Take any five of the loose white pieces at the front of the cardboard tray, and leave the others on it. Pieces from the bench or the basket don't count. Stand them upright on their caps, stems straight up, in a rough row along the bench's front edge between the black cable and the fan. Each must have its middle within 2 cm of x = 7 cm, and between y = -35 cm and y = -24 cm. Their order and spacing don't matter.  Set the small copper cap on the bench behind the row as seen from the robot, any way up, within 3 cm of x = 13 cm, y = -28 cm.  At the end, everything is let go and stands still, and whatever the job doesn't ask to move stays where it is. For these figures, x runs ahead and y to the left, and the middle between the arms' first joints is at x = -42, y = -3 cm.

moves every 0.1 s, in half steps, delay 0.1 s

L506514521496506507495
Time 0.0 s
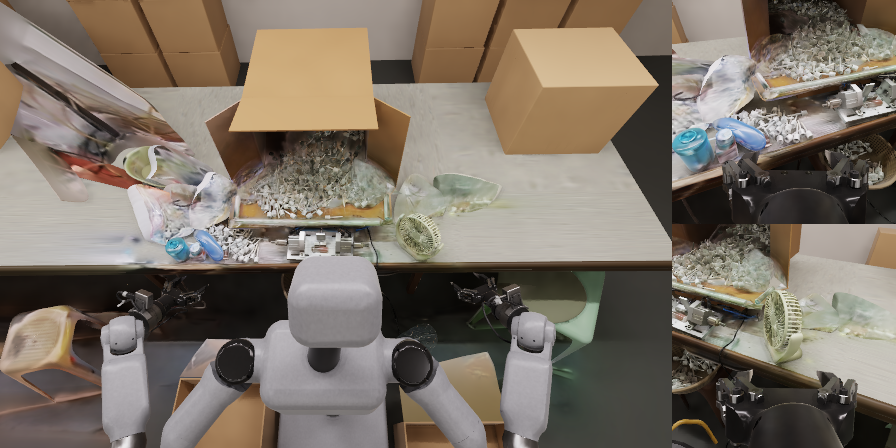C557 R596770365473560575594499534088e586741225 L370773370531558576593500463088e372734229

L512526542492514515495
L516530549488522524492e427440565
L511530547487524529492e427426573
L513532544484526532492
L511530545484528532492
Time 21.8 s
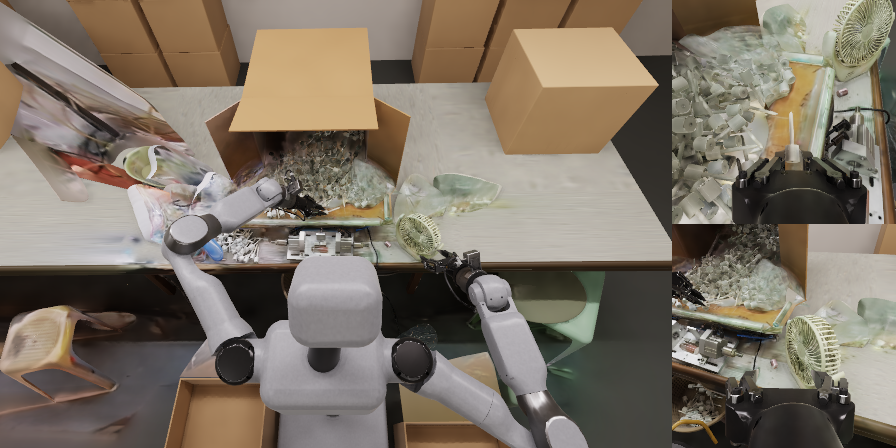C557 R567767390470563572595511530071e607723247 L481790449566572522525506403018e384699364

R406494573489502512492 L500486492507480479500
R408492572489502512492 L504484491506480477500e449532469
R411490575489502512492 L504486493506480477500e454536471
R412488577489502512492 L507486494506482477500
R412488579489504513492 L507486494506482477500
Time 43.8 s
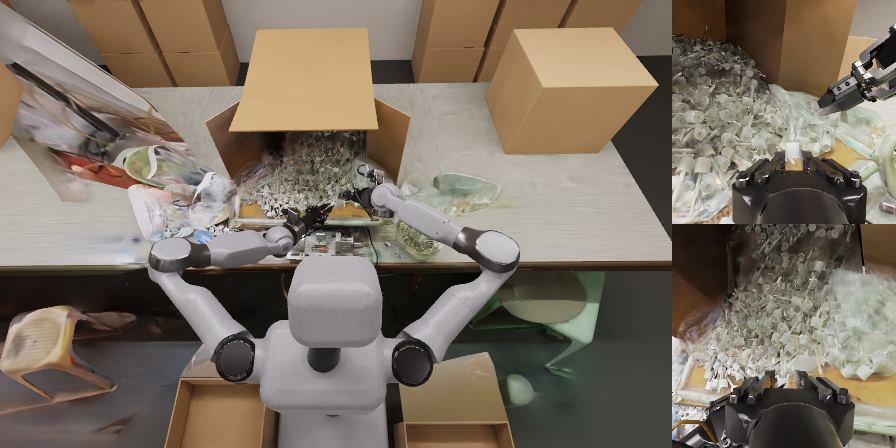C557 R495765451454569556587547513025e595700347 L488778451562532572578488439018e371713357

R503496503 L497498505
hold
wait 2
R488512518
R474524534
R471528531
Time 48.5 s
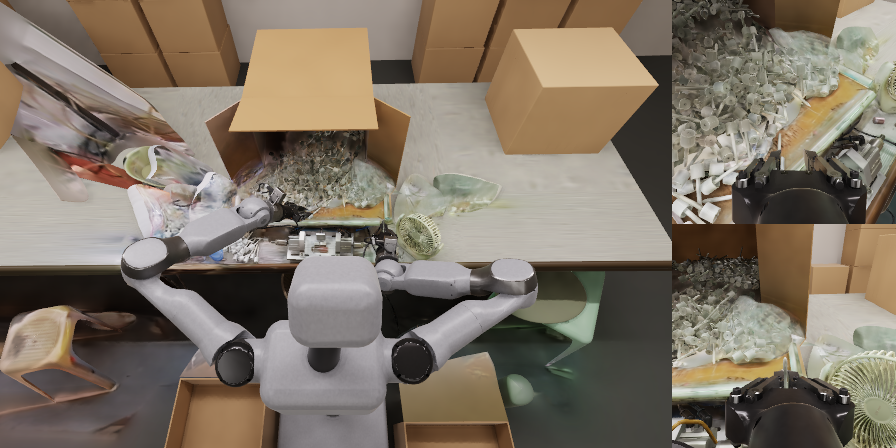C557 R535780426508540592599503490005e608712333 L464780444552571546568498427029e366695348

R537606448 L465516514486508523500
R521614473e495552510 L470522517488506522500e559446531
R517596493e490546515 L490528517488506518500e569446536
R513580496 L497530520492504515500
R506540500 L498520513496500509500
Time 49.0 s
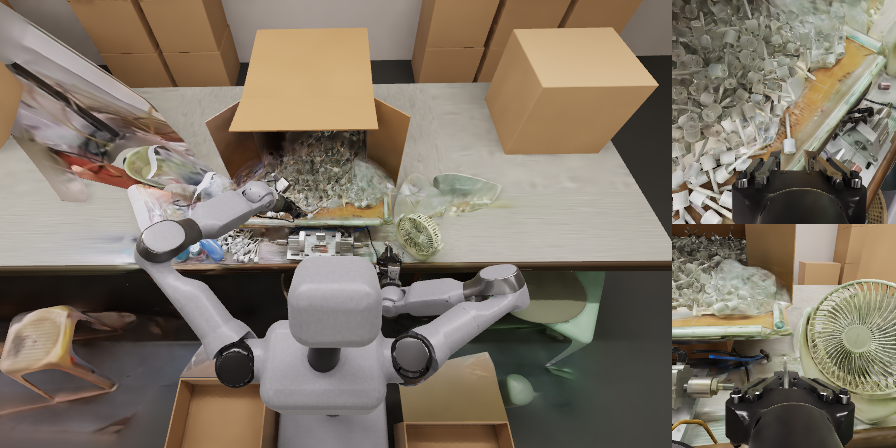C557 R542804417511538592599501488005e607723335 L460786446542584533562500422029e378686354

R504516499 L495510505e517490508
L495502504e509490502
L495498504
L497498503
hold
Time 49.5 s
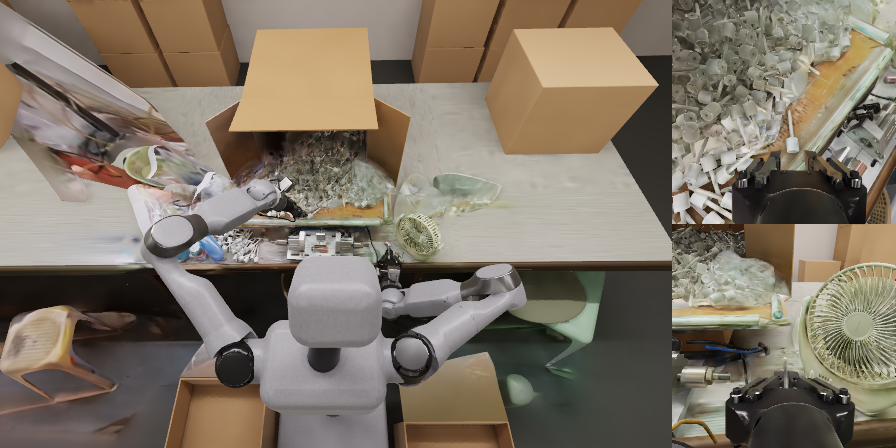C557 R543807417511539592599501488005e606725336 L459788447539586532562501422029e382684357

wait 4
R498512501 L509512502500492500500
R498526501 L516524504500484500500
R502528499 L523536500498492501500e535492519
R504524499 L523538502e544486523
R504518499 L509530510
R504514499 L503522512
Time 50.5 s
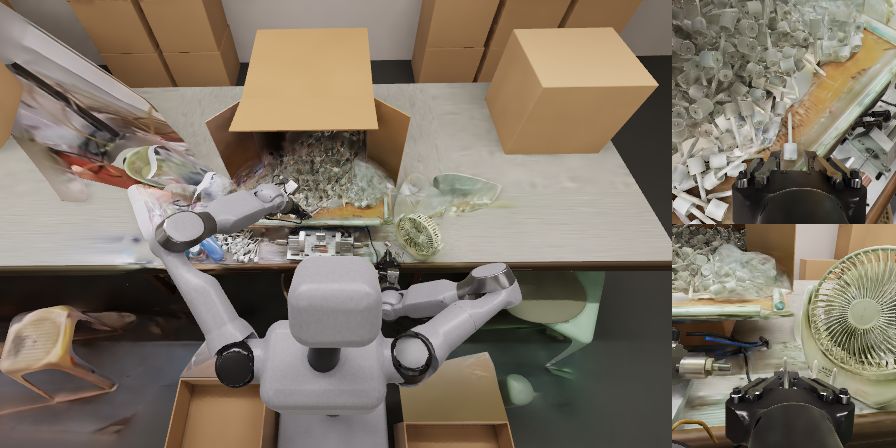C557 R542812417511538592599501488005e604728338 L463794449537586535567501426029e387683360

R504508499 L504518507
R502506499e495494510 L505514505e527486507
R502504499500500500514e495492510 L504506501500500500495e524482504
R502500499499500498514 L498502501501500502495
R504502499499500498510 L498500501500500500492
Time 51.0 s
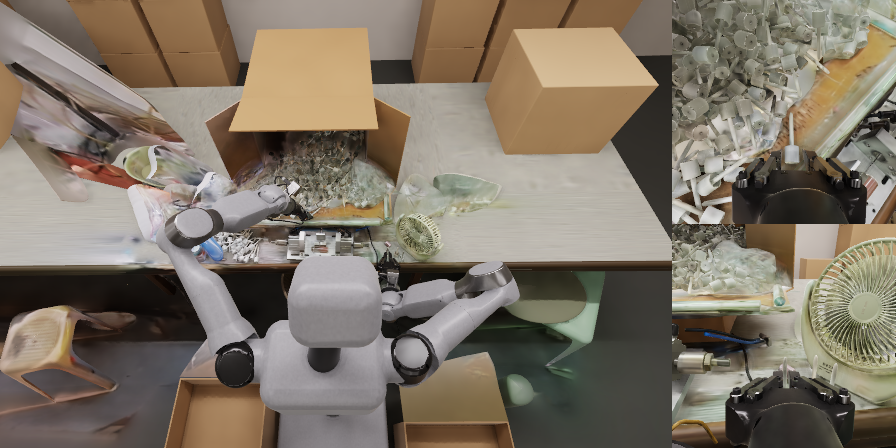C557 R542814417510538592599501488011e603728340 L464797450537586535567501426026e392682362

L500502500500500500492
L500500500502500499492
L500500500502500499492
L499502498500500500492
L500500500500500500495
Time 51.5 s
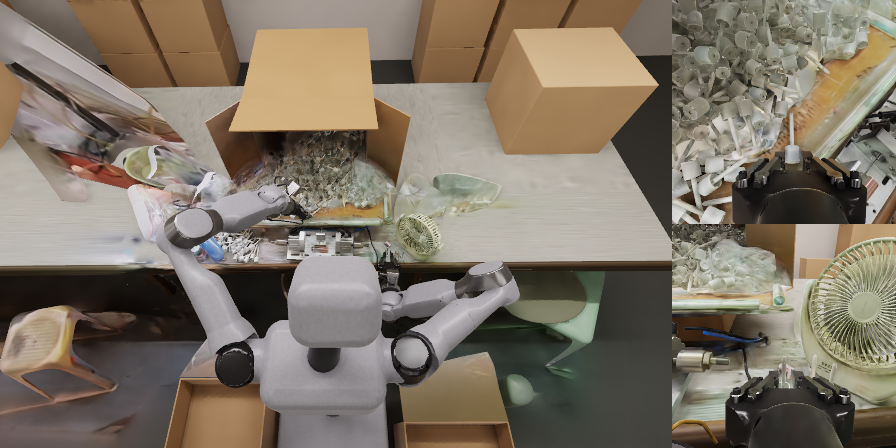C557 R543814417511539592599500488017e603728340 L464797450537586535568501426018e392682362

L500500500500500500495
R498488484 L498490499500500500506
R495476468 L495478495
R487450460499498502500 L494464493507498490500
R481428462497498503500 L494458493515496481500e456484463
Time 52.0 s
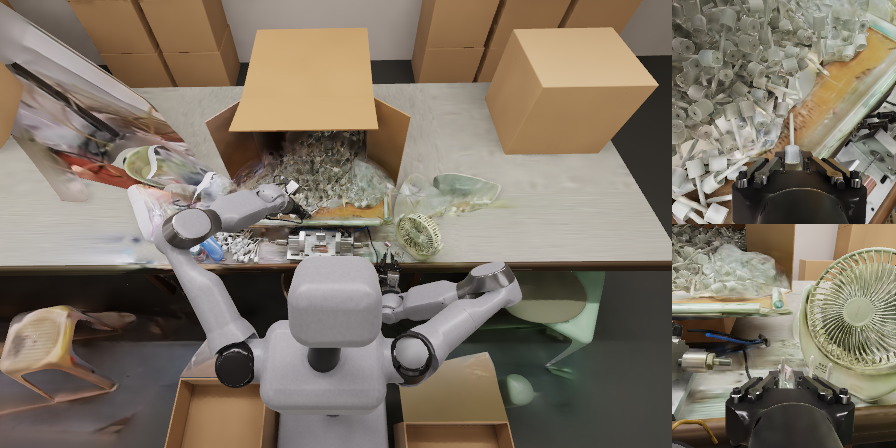C557 R542810413511538592599500488017e605726337 L463794450538585536568501427018e390681360

R468402482489492512500 L499462490517494479500e449494460
R459386501482486518500 L507464490517494479500
R451368526486484523509 L523468491518494476500
R444376537484482523509e527464421 L532474495518494476500
R435392558483482521506 L540484495518494476500
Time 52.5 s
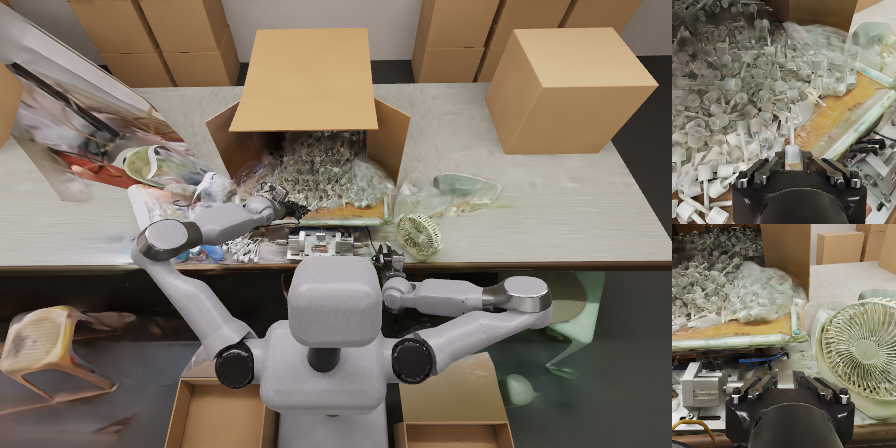C557 R533787412496553585599512497021e613712321 L465784450551568552572499431018e378682353

R427406573483484521500 L541490497518494476500
R425426586483484521500 L543494496516496475500
R423440593483484521500 L541496499516496477500
R425450594481486520500 L540498501518494476500
R426450596481486520500 L544498500518494476500
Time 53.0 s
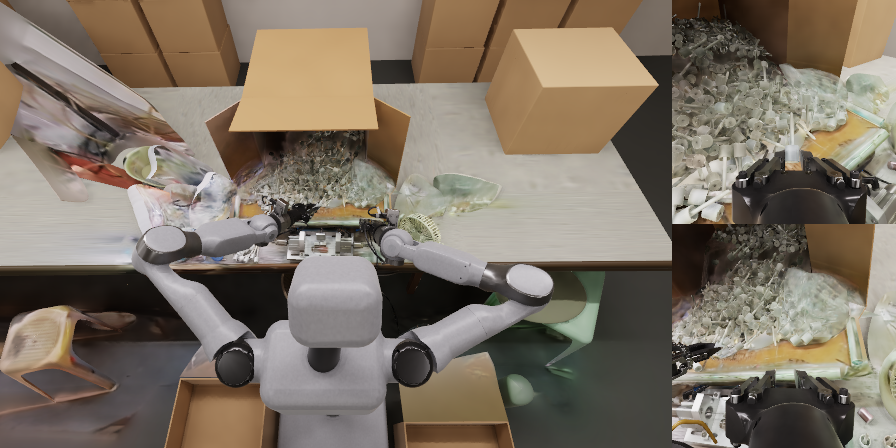C557 R512769429471565570594532509025e609704328 L475780451560545566575495434018e375691354

R429458593483486520500 L542502501516494477500
R433468592483488520500 L546500499516494477500
R450500573487494512500 L544500500513496482500
R467520559495500505500 L546500501510498485500e513552523
R482524526e483522528 L526498505506498492500e503538512
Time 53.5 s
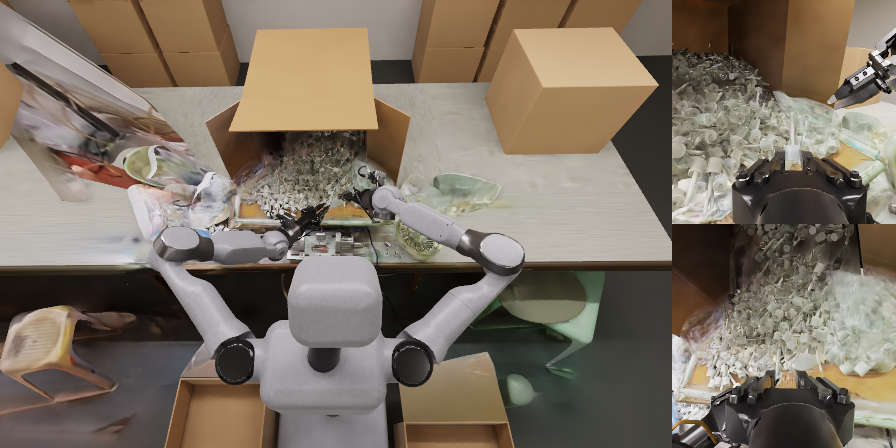C557 R495763449454569556587547513025e597699346 L485778452563522574577490437018e377702360

R496510507e496518509 L509502502
hold
hold
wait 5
R488514516
R478528533
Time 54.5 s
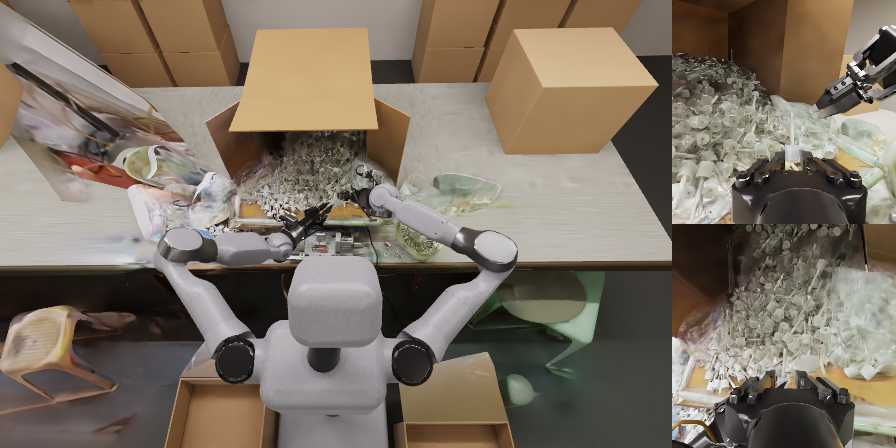C557 R493766452454569556587548513025e594702349 L487778453563520575578489438018e378706362

R474534532
R482532526 Le488514495
R486522516 Le488518493
R490514509 L494498502
R495506505500498500495e497514505
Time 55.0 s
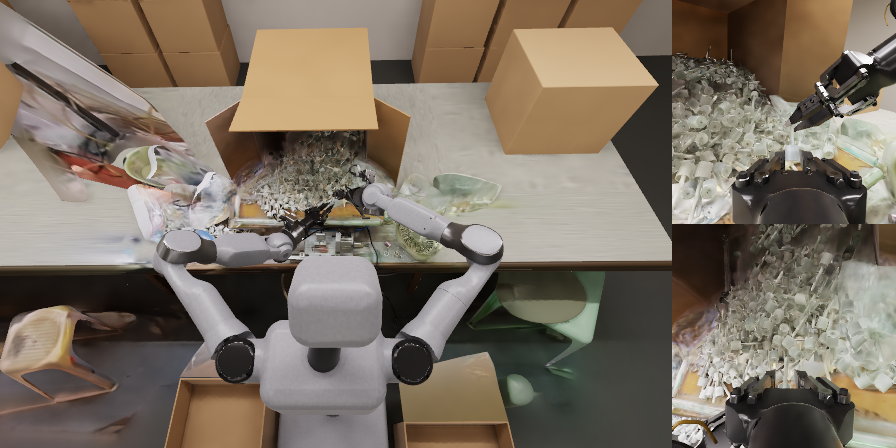C557 R489772458454569556587548513025e589704355 L488778453563520575577489438018e377708361

R496504501500498500495e499512502
R498500501500500500492
R500498500500502500492
R498498501500500500492
R496498499500500500493
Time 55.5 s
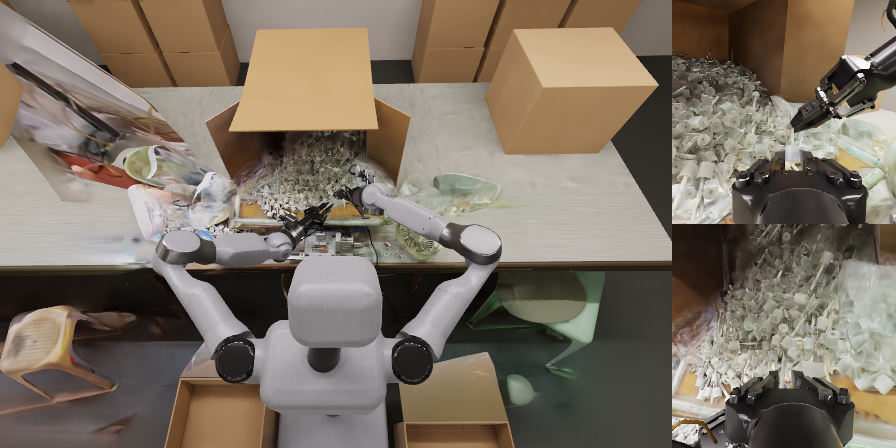C557 R489773458454569556587547513016e588706355 L487778453563520575578490438018e376708361

R498498501500500500494
R498498501500500500495
R498500499500500500495
R500500500500500500495
hold
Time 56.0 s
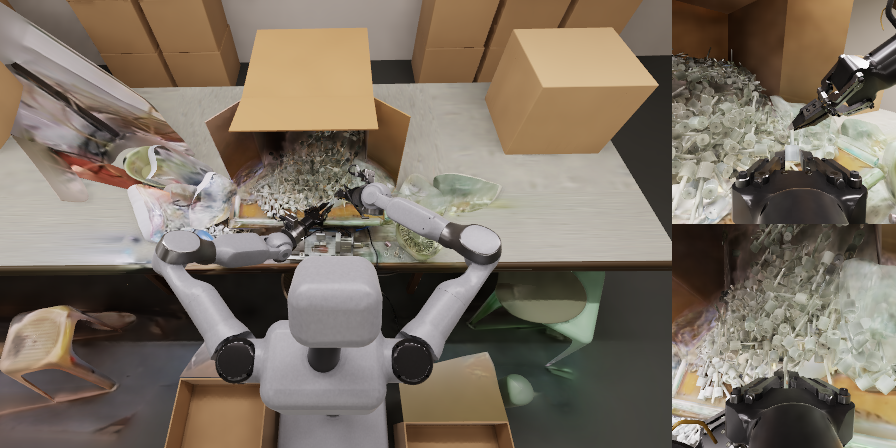C557 R488773458454569556587548513005e588706356 L487778453563520575578490438018e376708361

hold
hold
R500500500500500500506 L500502500500500500514
L500502500500500500511
L500500500500500500508
hold
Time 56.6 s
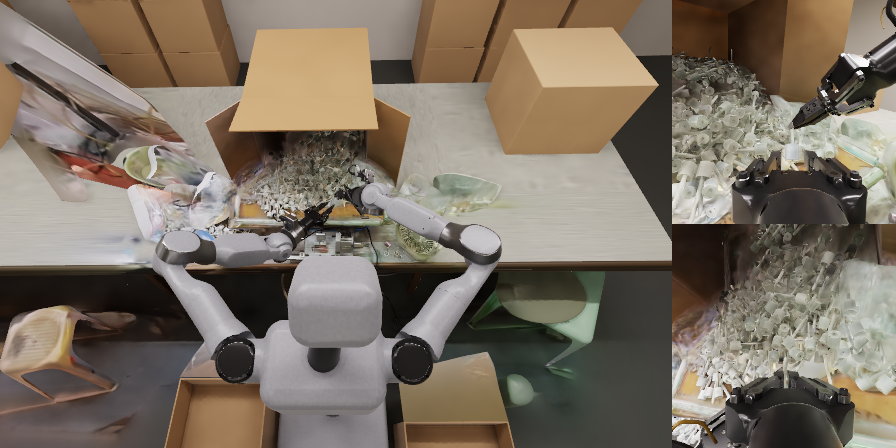C557 R488773458454569556587548513005e588705356 L487778453563520575578489438028e376708361

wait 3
R501496502 L490496486
R504492505 L478492473
R517484510 L468494468496496499500
R528476511 L468494470493492498500e463506467
R552482493505504496500 L468498476486480496500e472510475
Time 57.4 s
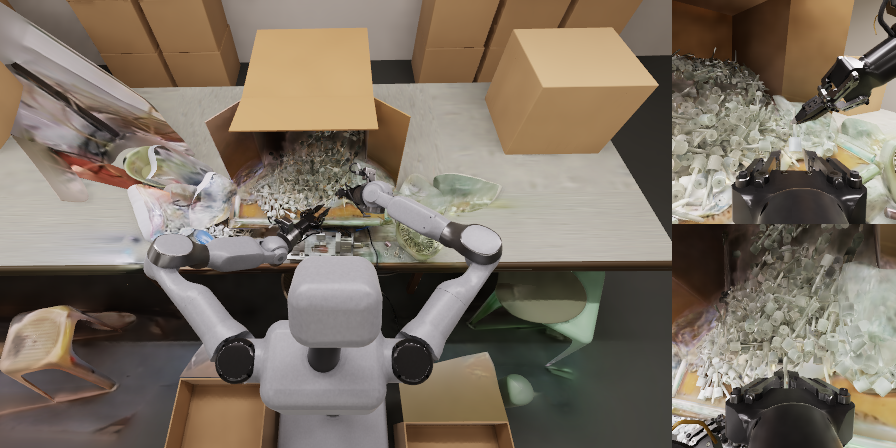C557 R490771459454570555587547513005e590705354 L482777448561521576579489440028e372707357

R567496472510508493500 L468500484479468491500
R576512451516512485500 L479500483477468492500
R575516443521514479500 L480496487477468492500
R567516437521514479500 L478498490477468492500
R567518437521514479500 L480498489479468491500
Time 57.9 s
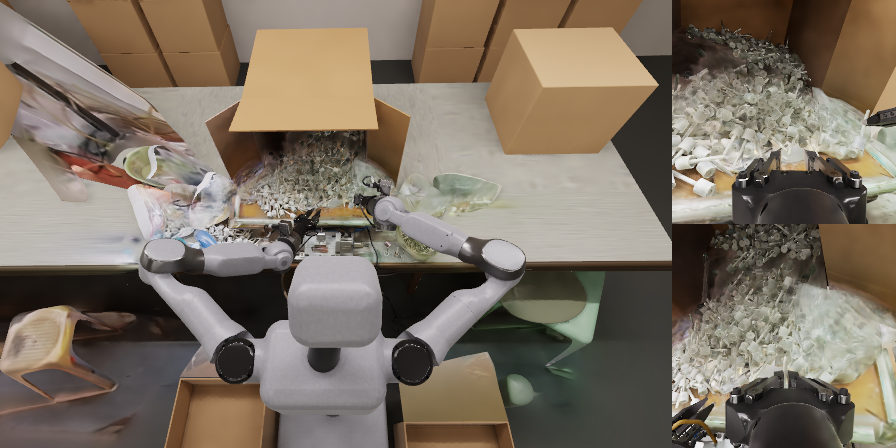C557 R510771452469565570593535509005e600705342 L472778446538534586592474469028e369707355

R564522434521514479500 L477498492479466491500
R563524430519514480500 L479498493479468491500
R558528425519514480500 L480496495479468493500e515506515
R557530423519516480500 L476498496479468493500e515510516
R550536419519514480500 L476500496479468491500
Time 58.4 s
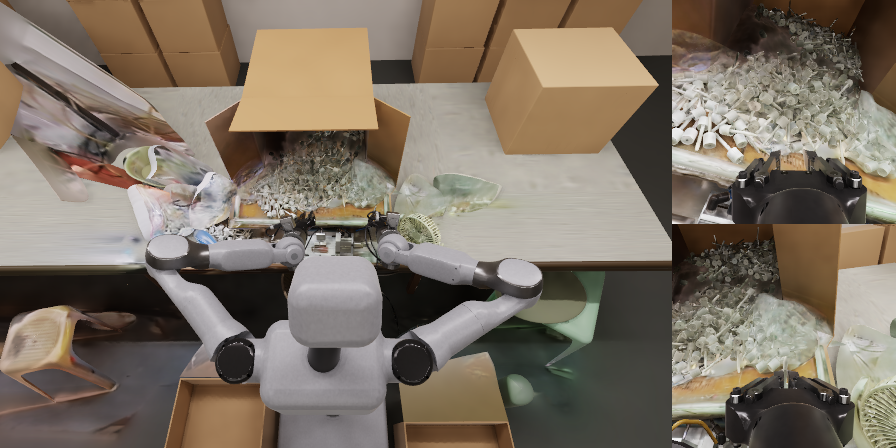C557 R529774437494552585599514499005e609709331 L464779444513550585594466506028e373707358

R547536418520514482500e511536487 L473500499477466492500
R547548416515512485500e512540482 L473500501477464492500
R547558418509510489500 L473496506479464491500
R545576433502506493500 L473500506479466491500
R538592445 L471502506479464493500
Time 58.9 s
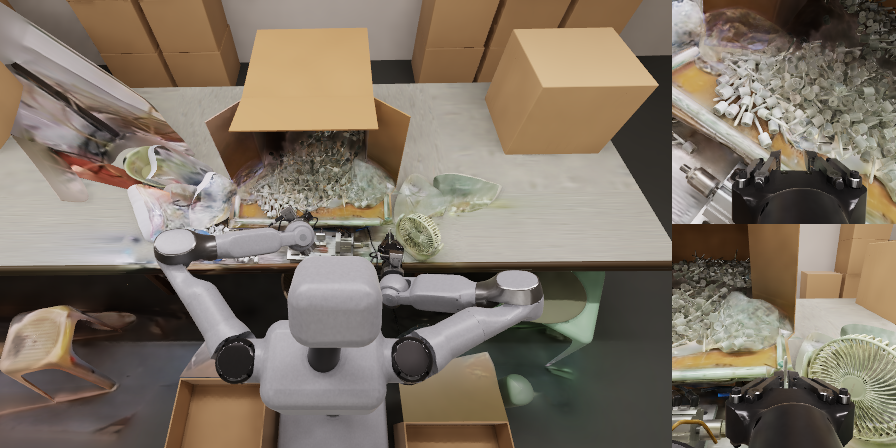C557 R542784418510536593599501489005e611717327 L456781442492568573584465542028e378707362

R529594471 L473508508479464493500
R521592488 L476510511479464491500e529516521
R512574497 L480522518481466493500e529526523
R512564497 L486534523481470493500
R506536498 L494526514489484497500
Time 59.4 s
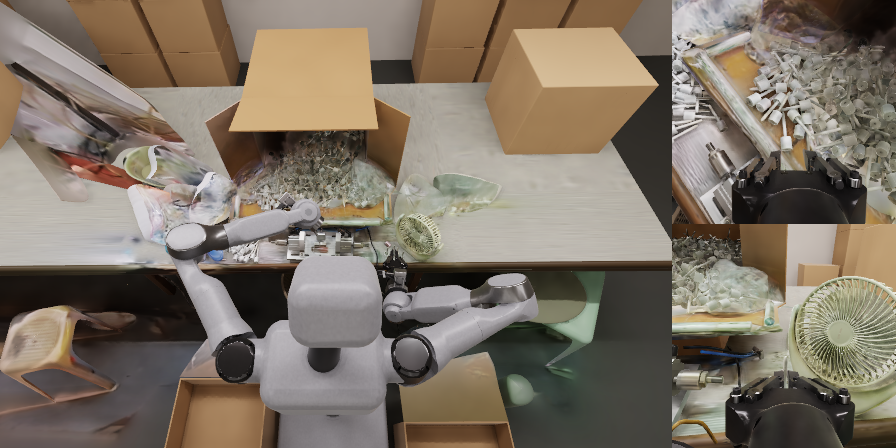C557 R547804413511537592599501488005e611723328 L449785444476581554564472571028e385708367

R504514499 L496506507498494499500
hold
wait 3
R498514499 L501514504506500507500
R498528499 L499528511513500515500
R502530499 L497538511506502513500
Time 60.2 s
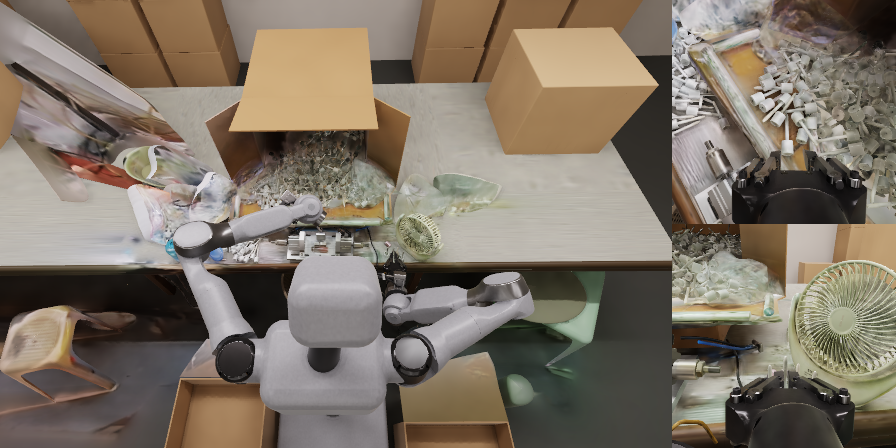C557 R547809413510537592599501489005e609726330 L448787447472580553560472575028e388710369

R506524498 L492538515
R504518499 L487526520
R504514499e488498518 L489522513
R502510499e490496517 L493514510
R502504501 L494510508
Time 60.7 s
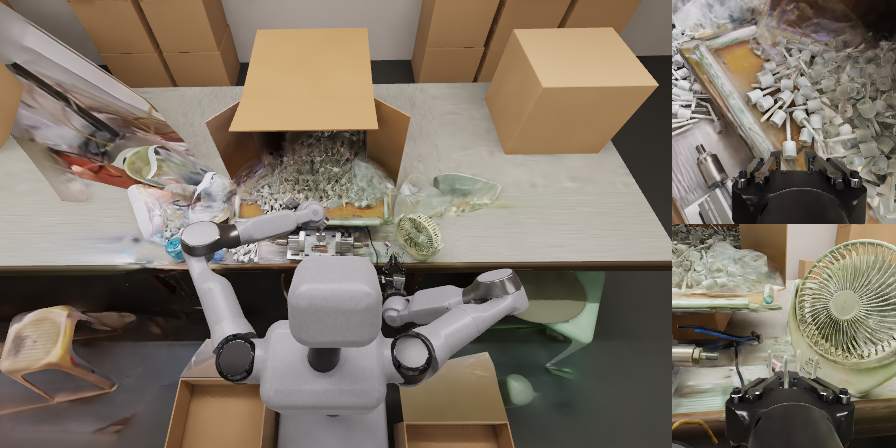C557 R547814413510538592599501489005e607727334 L447795450469578554562473574028e391713371

R502502501500500500514 L497506505500500500495
R504502499500500500514 L499504502500500500495
R504502499500502500510 L498502501500500500492
L499502502500500500492
L499502502500500500492
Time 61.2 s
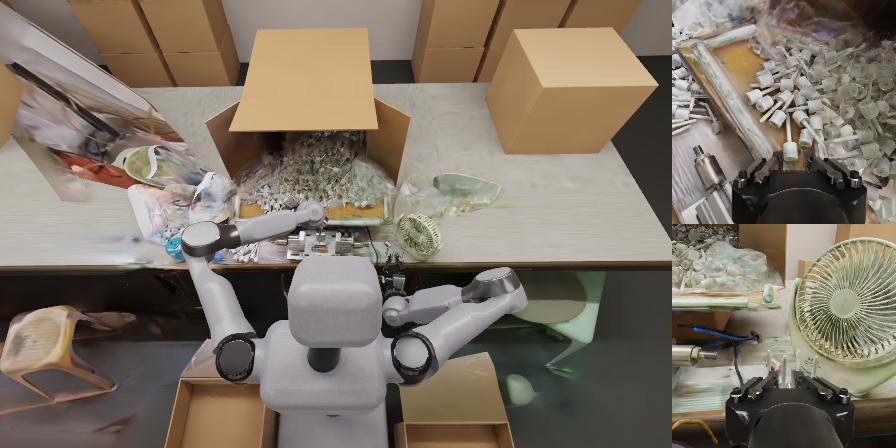C557 R547814413511538592599501488017e607727335 L446795451469578554562473574022e391714371

L498500501500500500492
L500500500500500500492
L500500500500500500495
L500500500500502500495
R498492486 L505482490502504501506
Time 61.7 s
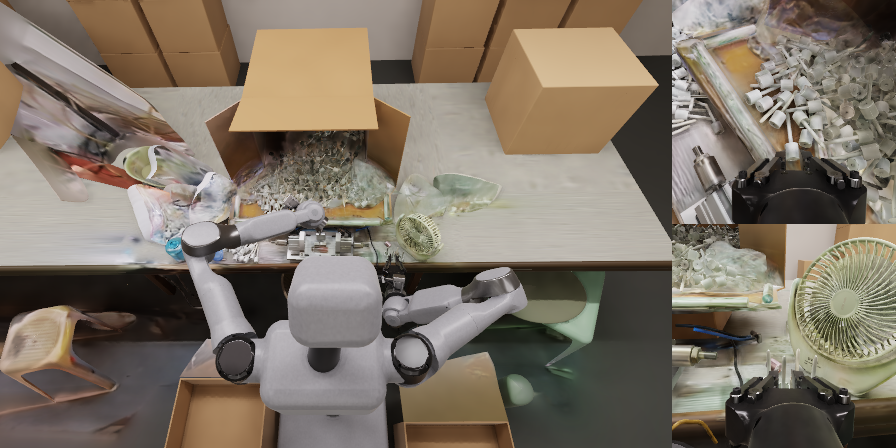C557 R547814413511537592599501488017e607727335 L446796451469578554562473574017e391714371

R497482474 L509466481504506501500
R490466463 L518456482516518504500
R485452463 L518458484524530505500
R472430481495494505500 L526470482525536507500
R462414498490492509500 L532476487525534507500
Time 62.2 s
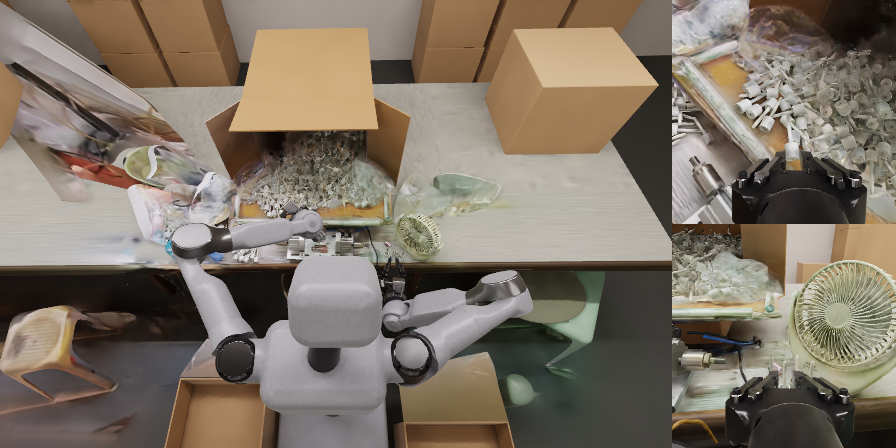C557 R546808407511537592599500488017e609726331 L449788449475571566571468563017e386710368

R455398517487490514500 L537482491527534507500
R449396525487484518500 L538486495527536507500
R448398538487486520509 L536492496525534507500
R446404545487486518509 L537494498525534507500e473538485
R439410557486484516506 L539498499525534507500e468552482
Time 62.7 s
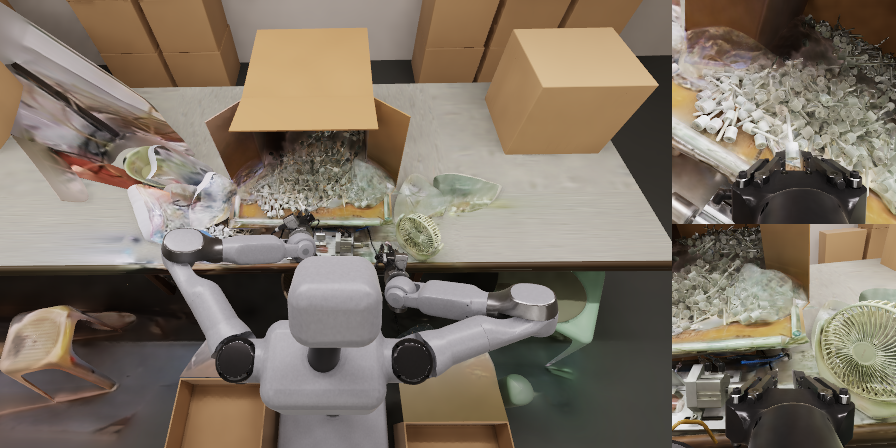C557 R534785411494553584599513498021e615713317 L459781449498548588589461523017e379711364

R443424564486488516500 L537504498523532508500
R439436576486488516500 L540502501525532507500
R437448578486486516500 L536502502525532507500e476536480
R438454582486488516500 L531504506525532507500e473540479
R440458582484488517500 L527504509525532507500
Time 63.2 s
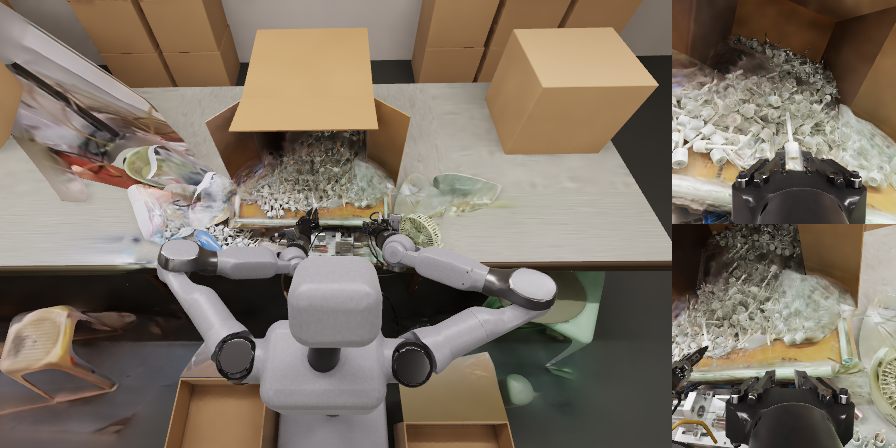C557 R516771427474564573595530508025e610704325 L471779449524525594593467485017e374720360

R438460582484488517500 L530502510525532507500
R441460584484490517500 L530502510525530507500
R443472579485490515500 L531500512527530507500
R451482574487492512500 L531500512527530509500e499526496
R465508558492496509500e462516550 L535500515523526508500e505528503
